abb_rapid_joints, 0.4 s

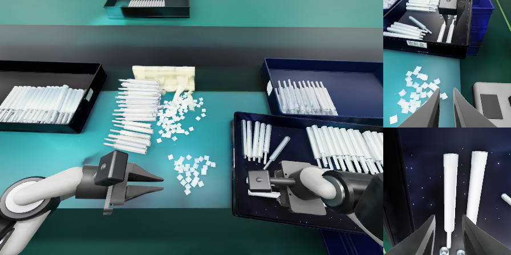R joints -57 24 -75 -91 5 61 -52, 442 -62 64, 0 1 -100, 99 -11 0, 29. L joints -28 63 -38 -79 43 -23 -77, 449 235 149, 3 -91 -42, -100 -4 0, 15. Camera 379 168 488, 52 -2 -85, -2 -100 1
T_ROB_R: MoveAbsJ [-57.3,24.3,-74.5,-91.3,4.7,61.0,-51.6], vmax, fine, tool0;
T_ROB_R: g_MoveTo 29.3;
T_ROB_L: MoveAbsJ [-28.4,63.2,-38.2,-79.0,42.6,-23.1,-76.6], vmax, fine, tool0;
T_ROB_L: g_MoveTo 14.6;

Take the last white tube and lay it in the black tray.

T_ROB_R: MoveAbsJ [-66.3,30.0,-74.2,-102.2,10.0,67.1,-55.9], vmax, fine, tool0;
T_ROB_R: g_MoveTo 30.5;
T_ROB_L: g_MoveTo 14.1;
